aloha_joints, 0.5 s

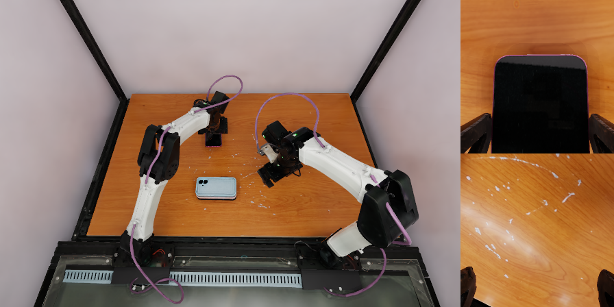R joints 33 89 69 -62 0 0, 249 -141 119, 10 7 -99, 56 -83 -1, 87. L joints -27 138 114 -44 -15 -27, 514 99 39, 44 7 -90, 7 -100 -4, 71. Camera -115 2 857, 52 2 -85, 1 -100 -2
[-0.474, 2.405, 1.982, -0.766, -0.263, -0.475, 0.80, 0.580, 1.562, 1.198, -1.081, 0.002, -0.005, 0.99]

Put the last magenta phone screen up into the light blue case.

[-0.443, 1.730, 1.147, -0.533, 0.221, 0.429, 0.68, 0.580, 1.562, 1.198, -1.081, 0.002, -0.005, 1.00]
